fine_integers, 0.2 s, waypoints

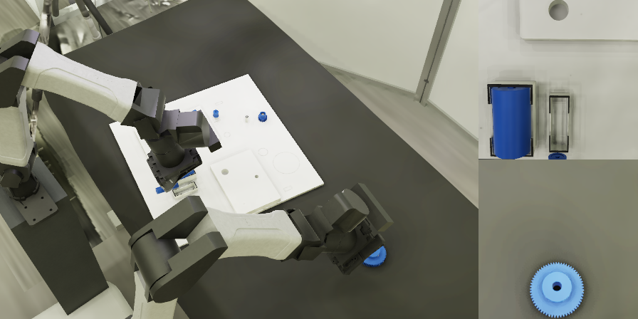R 437 -337 62, 71 -14 -69, -20 -98 0, 50. L 239 27 59, 21 -4 -98, -21 -98 -1, 12. Camera -62 -598 1098, 37 45 -81, 78 -63 0
43700,-33700,6191,28007,-2754,12074,5008,23891,2715,5859,30877,-3357,3422,1151

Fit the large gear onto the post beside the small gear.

47494,-34447,5597,28084,-2796,11897,5016,26781,1929,6669,30687,-3307,3772,0
